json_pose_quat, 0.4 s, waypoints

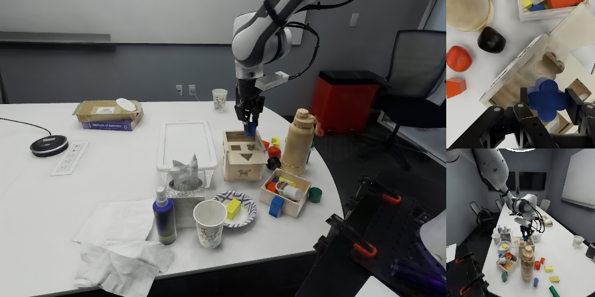R 593 -86 205, -17 -1 -99, -2 100 0, 44. Camera 160 535 605, 56 -62 -56, -72 -69 4
{"arm": {"position": [0.593, -0.086, 0.205], "rotation": [0.086, 0.011, -0.996, 0.002], "gripper": 0.044}}

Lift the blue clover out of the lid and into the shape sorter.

{"arm": {"position": [0.620, -0.097, 0.191], "rotation": [0.084, 0.016, -0.996, 0.003], "gripper": 0.004}}
